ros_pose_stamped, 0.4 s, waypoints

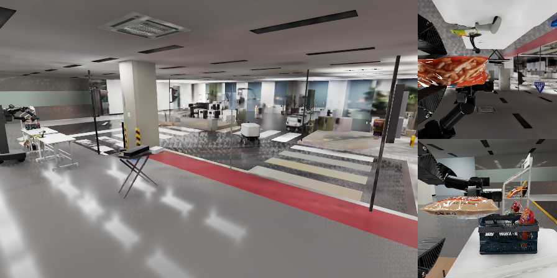R 392 -142 336, -2 97 -23, 1 -23 -97, 76. L 390 82 302, 14 -99 0, 0 0 100, 47. Camera -1186 -7449 1100, 77 60 -22, 62 -79 0
right_pose: {position: {x: 0.3921, y: -0.1418, z: 0.3357}, orientation: {x: -0.783, y: -0.009, z: 0.007, w: 0.622}}
right_gripper: {position: 0.0758}
left_pose: {position: {x: 0.3902, y: 0.0815, z: 0.3017}, orientation: {x: 0.706, y: 0.049, z: 0.051, w: 0.704}}
left_gripper: {position: 0.0467}

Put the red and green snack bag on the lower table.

right_pose: {position: {x: 0.3854, y: -0.0466, z: 0.3162}, orientation: {x: -0.781, y: -0.028, z: 0.029, w: 0.624}}
right_gripper: {position: 0.0648}
left_pose: {position: {x: 0.3903, y: 0.0813, z: 0.3019}, orientation: {x: 0.706, y: 0.049, z: 0.051, w: 0.704}}
left_gripper: {position: 0.0419}
